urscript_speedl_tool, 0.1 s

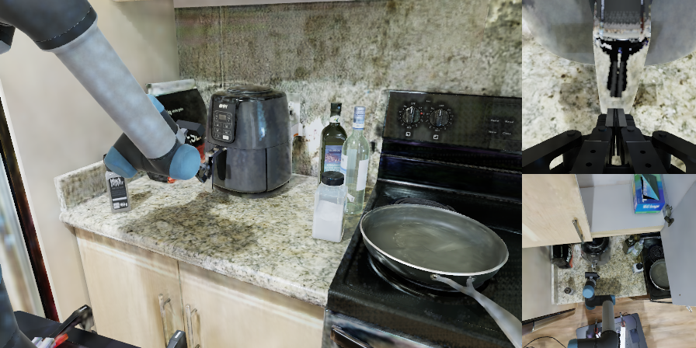R -176 383 966, 35 80 48, 81 -1 -58, 1. Camera 479, 0 36 93, 100 0 0

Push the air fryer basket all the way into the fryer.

speedl(in_tool([-0.008, 0.001, -0.187, 0.00, 0.04, 0.00]), a=5)
rq_move(129)
